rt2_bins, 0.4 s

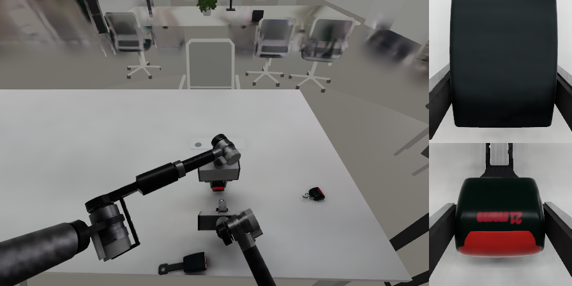R 521 -26 40, 59 -2 -80, -1 -100 1, 49. L 652 -14 40, 14 1 -99, 4 -100 0, 50. Base. Camera 141 1 761, 73 0 -68, -1 -100 -1

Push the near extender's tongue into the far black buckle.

0 150 134 116 129 127 127 231 133 130 112 129 129 116 232 128 128 128
